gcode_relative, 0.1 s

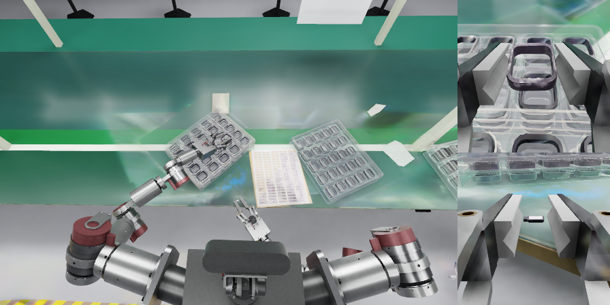R 331 10 9, 84 54 -10, 54 -84 -1, 22. L 633 81 113, 67 -62 -40, -68 -73 -1, 38. Camera -80 20 1209, 50 3 -87, 3 -100 -2

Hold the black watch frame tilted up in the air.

T1 G91 G1 X-1.2 Y0.2 Z-1.8 A-0.1 B0.2 C0.0 S23.0
T2 G91 G1 X0.0 Y0.0 Z0.0 A0.0 B0.0 C0.0 S0.0
